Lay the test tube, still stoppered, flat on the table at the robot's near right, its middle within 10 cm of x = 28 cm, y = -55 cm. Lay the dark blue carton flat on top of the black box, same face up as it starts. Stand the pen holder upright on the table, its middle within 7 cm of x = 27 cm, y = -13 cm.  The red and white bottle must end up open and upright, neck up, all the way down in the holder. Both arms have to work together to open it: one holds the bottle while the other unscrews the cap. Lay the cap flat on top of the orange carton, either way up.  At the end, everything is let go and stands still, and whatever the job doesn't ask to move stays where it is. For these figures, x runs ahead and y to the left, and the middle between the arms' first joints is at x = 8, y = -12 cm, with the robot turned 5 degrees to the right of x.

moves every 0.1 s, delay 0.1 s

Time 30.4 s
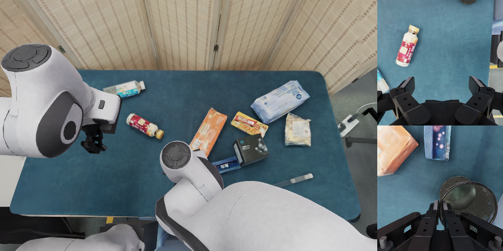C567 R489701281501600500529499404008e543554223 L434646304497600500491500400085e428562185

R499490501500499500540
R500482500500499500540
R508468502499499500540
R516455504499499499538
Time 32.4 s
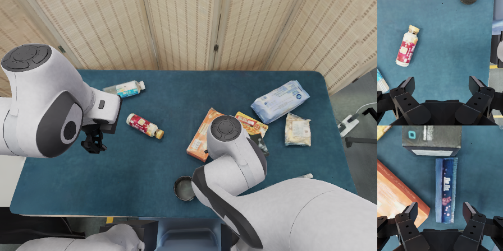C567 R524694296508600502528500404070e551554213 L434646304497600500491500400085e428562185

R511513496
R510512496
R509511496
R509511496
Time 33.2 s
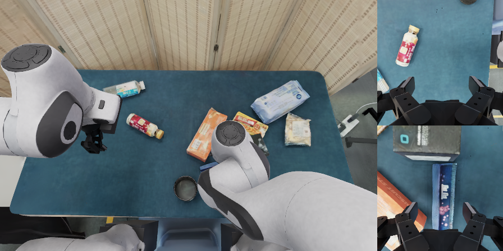C567 R527699295509600502529500404070e550554217 L434646304497600500491500400085e428562185

R504502497
R504502497
R504502497
R503502498
R502501498
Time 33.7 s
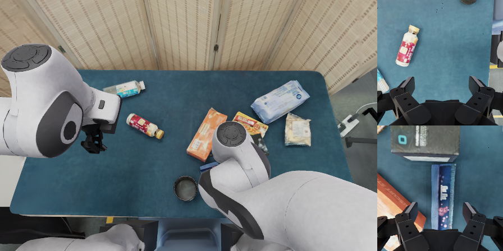C567 R528699295509600502528500404070e550554218 L434646304497600500491500400085e428562185

hold
hold
R498499499
R498499499
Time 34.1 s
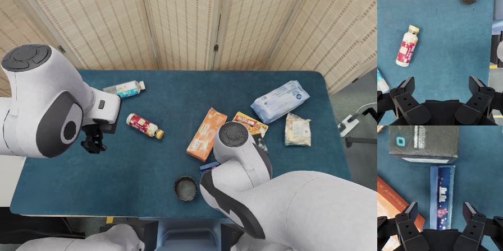C567 R529699295508600502529500404070e550554218 L434646304497600500491500400085e428562185

R498499499
hold
hold
hold
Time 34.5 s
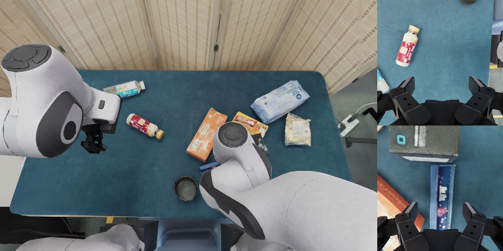C567 R528699294508600502530500405070e550554218 L434646304497600500491500400085e428562185

hold
R500509499501501497500
R501520498501502494500
R501529498502503493500
R501534498501504494500
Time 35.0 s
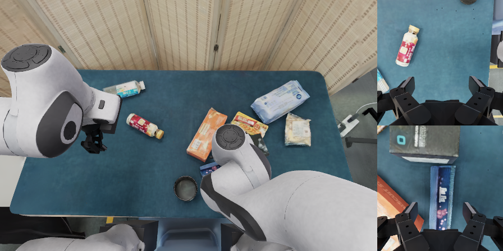C567 R529702294513599504531500405070e550554221 L434646304497600500491500400085e428562185

R500534499500504496500
R499526501499504498500
R498521504499504499500
R497518507499503500500
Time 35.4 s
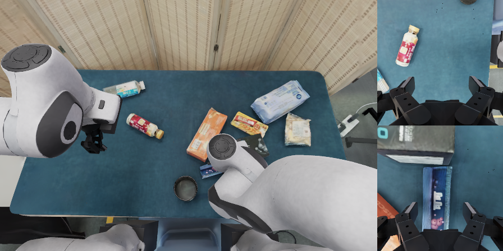C567 R530709292517598504529499404070e548555230 L434646304497600500491500400085e428562185

R497516507
R497516506
R498515506
R498515506
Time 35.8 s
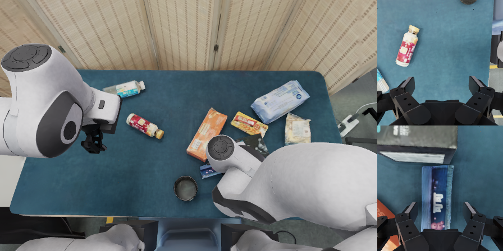C567 R530713292517598504529499404070e548556236 L434646304497600500491500400085e428562185

R499515507
R500512507500503500500
R500509507500503500500
R500507507500503500500
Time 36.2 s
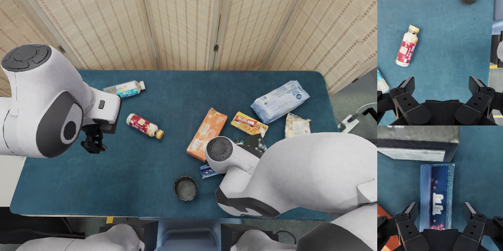C567 R530715292518598504529499404070e549557240 L434646304497600500491500400085e428562185

R499505506
R500504506
R500504505
R500503504
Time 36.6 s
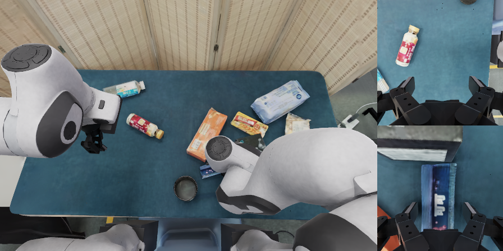C567 R530716294518598504528499404070e549558242 L434646304497600500491500400085e428562185

R499502502
hold
R498499499
R499499499
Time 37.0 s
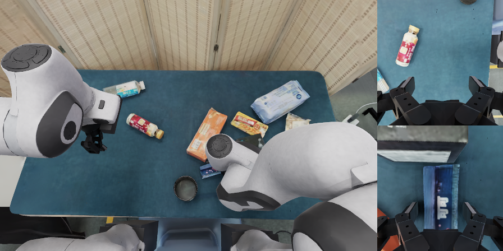C567 R530717294517598504527499404070e549558244 L434646304497600500491500400085e428562185

R499498499
R500498499
R501498499
R501498499
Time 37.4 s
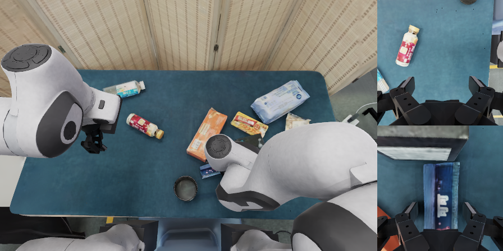C567 R530717294517598504527499404070e549558244 L434646304497600500491500400085e428562185

R502498499
R501498499
R502498499500500500460
R502498499500500500460
R502498499500500500460
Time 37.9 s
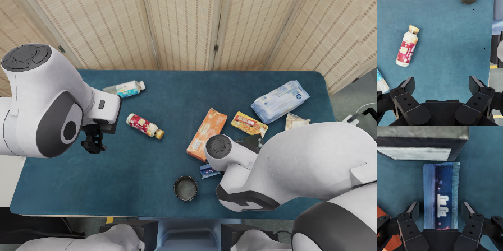C567 R530717294517598504527499404058e549558244 L434646304497600500491500400085e428562185

R501498499500500500460
R501498498500500500460
R501499498500500500460
R500486499500499500460
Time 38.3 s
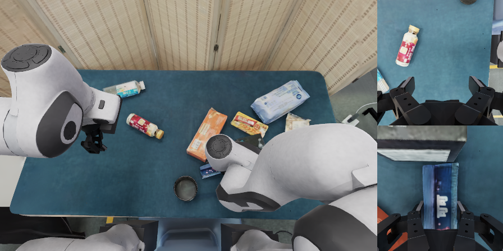C567 R530716294517598504526499403046e549557241 L434646304497600500491500400085e428562185

R500474500500499500460
R500455501
R502441500
R502431499502498498490
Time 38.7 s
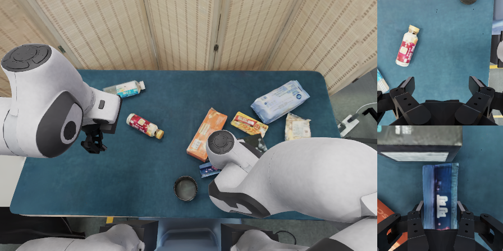C567 R530706295516599501525497403046e548555227 L434646304497600500491500400085e428562185

R500426497503497498490
R499445496503497499490
R500466495502498500490
R501486495
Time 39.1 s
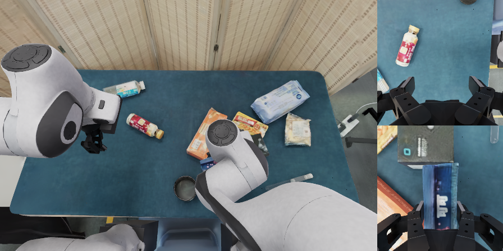C567 R529691295518598505526501403046e549554209 L434646304497600500491500400085e428562185

R501498495
R499502496
R498501498
R497501499
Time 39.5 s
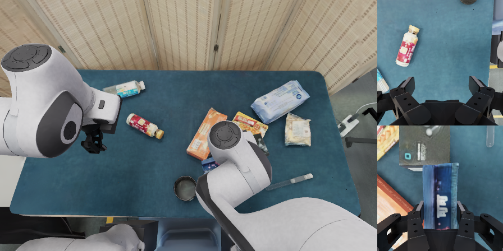C567 R530690294518598505526500403046e550554204 L434646304497600500491500400085e428562185

R497500500
R497500501
R498500501
R498500502
